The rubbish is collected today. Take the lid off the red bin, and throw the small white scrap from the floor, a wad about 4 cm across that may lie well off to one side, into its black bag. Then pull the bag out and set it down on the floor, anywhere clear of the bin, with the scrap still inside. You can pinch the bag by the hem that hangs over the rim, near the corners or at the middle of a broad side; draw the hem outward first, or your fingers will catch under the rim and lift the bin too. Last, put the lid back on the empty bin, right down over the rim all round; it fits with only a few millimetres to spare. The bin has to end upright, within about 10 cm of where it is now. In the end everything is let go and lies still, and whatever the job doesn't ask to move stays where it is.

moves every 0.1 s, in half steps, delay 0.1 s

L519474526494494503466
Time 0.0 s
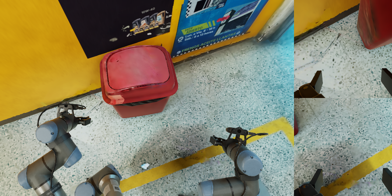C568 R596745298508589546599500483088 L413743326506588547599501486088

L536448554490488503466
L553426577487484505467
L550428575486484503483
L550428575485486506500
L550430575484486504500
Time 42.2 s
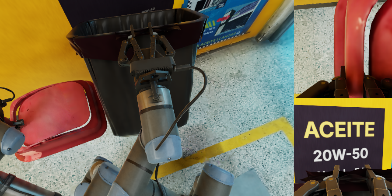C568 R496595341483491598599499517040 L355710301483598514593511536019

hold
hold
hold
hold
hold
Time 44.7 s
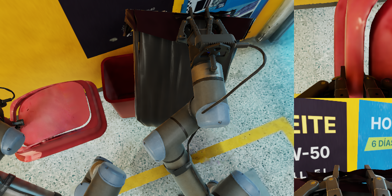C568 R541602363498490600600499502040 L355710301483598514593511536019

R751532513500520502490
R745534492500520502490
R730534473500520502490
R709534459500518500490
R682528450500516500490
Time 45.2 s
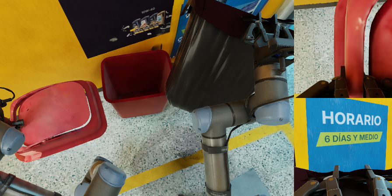C568 R595611365514491599599500486040 L355710301483598514593511536019

R647524450500512500490
R610516456500510500490
R569510468500506500490
R530502483
R509498491
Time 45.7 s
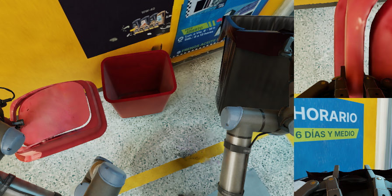C568 R622616357522491597598500478040 L355710301483598514593511536019

R501494494
R501494494
R501494494
R502496496
R500496496
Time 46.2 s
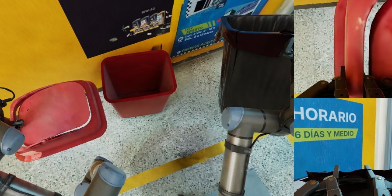C568 R622616356522491597598500478040 L355710301483598514593511536019

hold
R501512508498500500490
R506552540494500501490
R515614581488500501490
R523682618480500502490
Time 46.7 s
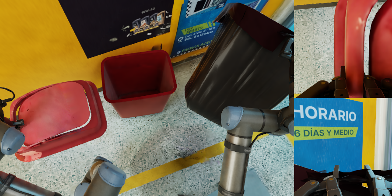C568 R623620359522493597598500478040 L355710301483598514593511536019

R529742638474500505490
R533796641468500505490
R524708590478500504490
R524736576476500503490
R527782563474500505490
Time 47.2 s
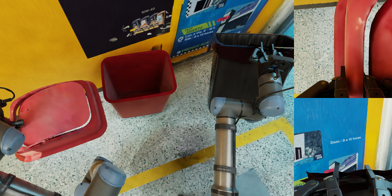C568 R629670385522511597598498478040 L355710301483598514593511536019

R524758556476500505490
R521762530474500505490
R521794504471500507490
R518768500472500505490
R513752472477500507490
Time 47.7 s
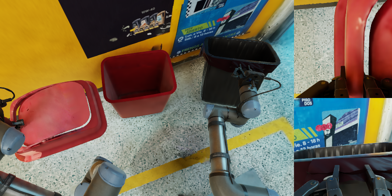C568 R634733393521532592598498479040 L355710301483598514593511536019

R508762447475500507490
R509738449475502507490
R503708433477502507490
R499702416479502506490
R493754382471500509490
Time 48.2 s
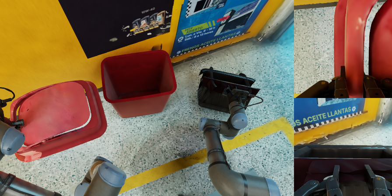C568 R635782382520548585598499478040 L355710301483598514593511536019

R492696390477500507490
R492642410481500506490
R494586440488500503490
R497540472
R499514492
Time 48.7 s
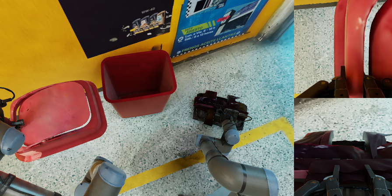C568 R634817362517561577598500478040 L355710301483598514593511536019

R500506498
R500506498
hold
hold
hold
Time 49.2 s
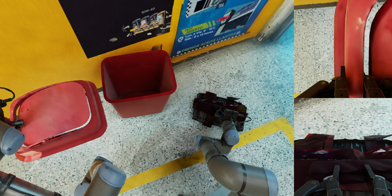C568 R634818362517562577598500478040 L355710301483598514593511536019

R500500500500500500530
R500500500500500500530
R500498500500500500531
R500498500500500500523
R497476488500500500511
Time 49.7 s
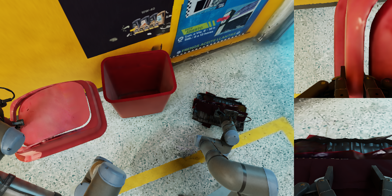C568 R634818362517562577598500478065 L355710301483598514593511536019

R495454476
R490430467502498500500
R488426467502494500500
R480414466506484501500
R474404467508476503500
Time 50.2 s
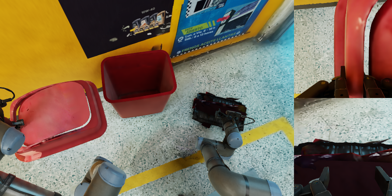C568 R632807356515561578598500480070 L355710301483598514593511536019

R468392467510468503500
R467386469510466503500
R467384469510464503500
R467382469512464503500
R466382467512462503500
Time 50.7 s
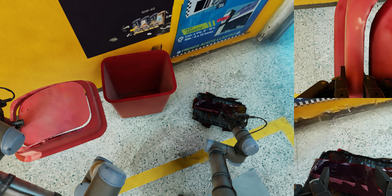C568 R626786350496556583600503503070 L355710301483598514593511536019

R464382468512462503500
R464382468511462505500
R464384468511464505500
R466382465512464503500
R466384465512464503500
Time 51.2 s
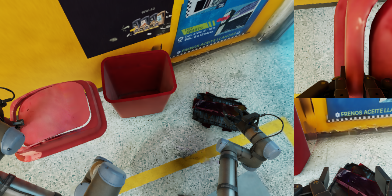C568 R617758342467548582594505535070 L355710301483598514593511536019

R466382465512462503500
R466384467513462505500
R464382466512462503500
R464384466512464503500
R464382466512464503500
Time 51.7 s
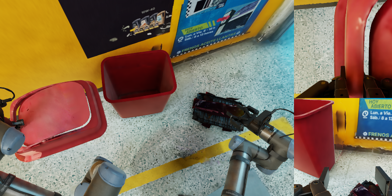C568 R609732334443539572579503561070 L355710301483598514593511536019

R466384465512464503500
R480422478508476501500
R491464489504490500500
hold
hold
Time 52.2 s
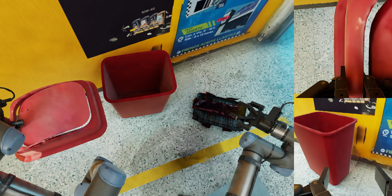C568 R604715329430534563567500575070 L355710301483598514593511536019

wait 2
L503500506
L509500529
L519498562500502498490
L535498599500506498490
L554498627502508496490
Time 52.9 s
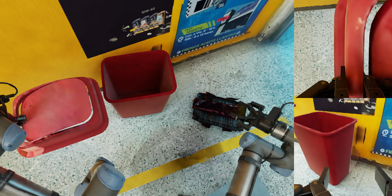C568 R604715329430534563567500574070 L357710308484598514593511535019

L579504650502510496490
L605508668502510496490
L638514676500512496490
L668518675502512496490
L695524664502512496490
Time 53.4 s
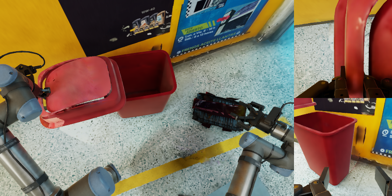C568 R604715329430534563567500574070 L380712343488598515596507527019

L711530644502510498490
L718532621500510498490
L709530594500510498490
L686528568502508498490
L647522542
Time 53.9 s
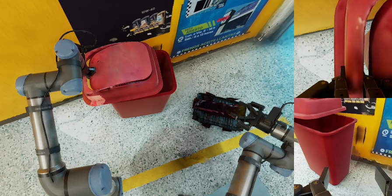C568 R604715329430534563567500574070 L426718371492598517598505519019

L593516524502502500490
L541506510
L508502503
hold
hold
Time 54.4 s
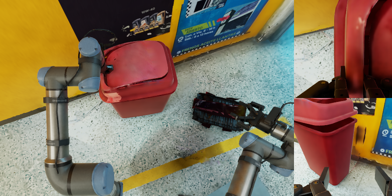C568 R604715329430534563567500574070 L442721376492598518598504517019

hold
L500506500
L502512500
L504516498502498500490
L504512498
L504508498
L502506500
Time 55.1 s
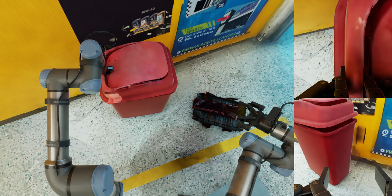C568 R604715329430534563567500574070 L443724376492598518598504518019

L502508498
L500510498
L500508498
L500506500
L502504500
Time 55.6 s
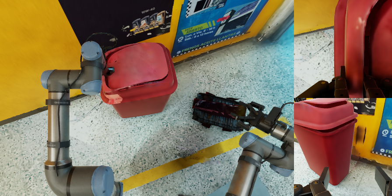C568 R604715329430534563567500574070 L443726376492598518598504518020

L504502500
L506500499
L506500501
L506500501
L506500501
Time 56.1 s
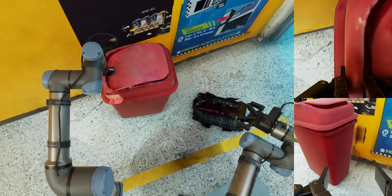C568 R604715329430534563567500574070 L444726376492598518598504518020

L506500501500500502490
L506500501
L504500504500500504490
L504502502498500504490
L502504502499500508490
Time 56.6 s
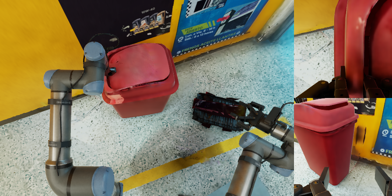C568 R604715329430534563567500574070 L445726376491598519598506519020

L502506500499500508490
L502506502499500508490
L502506502
L502504502
hold
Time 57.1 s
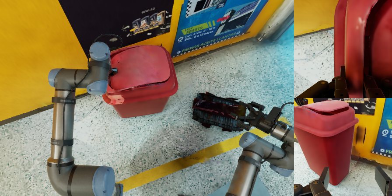C568 R604715329430534563567500574070 L445727376486597518598511518020

hold
hold
L500500500500500500531
L500500500500500500531
L500500500500500500531
L500498500500500500522
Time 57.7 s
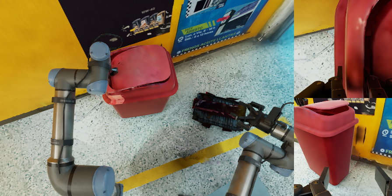C568 R604715329430534563567500574070 L445727376486597518598511518034

L500498500500500500509
hold
L502478498
L504452496
L506432495
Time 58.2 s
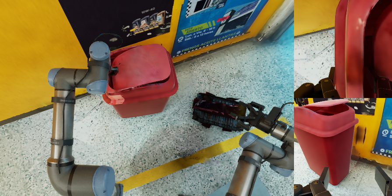C568 R604715329430534563567500574070 L445725376486597518598511519050

L506432495
L495432489
L484432480
L462432464
L451432453
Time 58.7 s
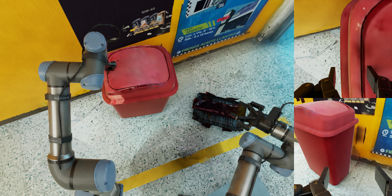C568 R604715329430534563567500574070 L444709373486597518598511518050

L440430444
L441426440
L462452462
L482478482
hold
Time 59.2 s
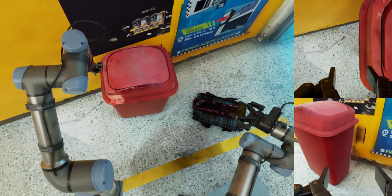C568 R604715329430534563567500574070 L434696363486597518598511519050

hold
hold
hold
hold
hold
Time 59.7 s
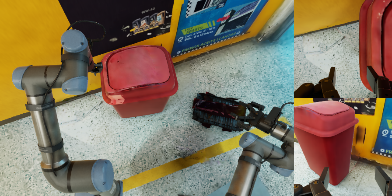C568 R604715329430534563567500574070 L433696363486597518598511518050

hold
hold
hold
hold
hold
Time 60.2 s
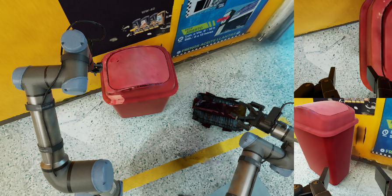C568 R604715329430534563567500574070 L433696362486597518598511518050

hold
hold
hold
hold
hold
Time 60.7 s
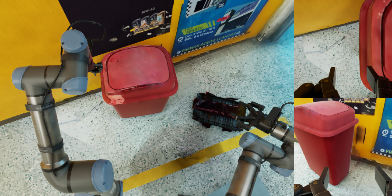C568 R604715329430534563567500574070 L433696362486597518598511518050

done
